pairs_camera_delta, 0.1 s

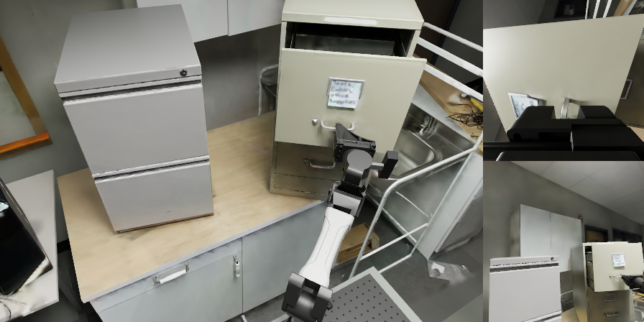R 270 -93 1006, 18 -81 56, 5 57 82, 8. Camera 1163, -1 -72 -69

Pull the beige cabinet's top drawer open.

position x=-7 y=+20 z=-24 rotation rx=-0.4 ry=-0.4 rz=+0.5 grip=-8
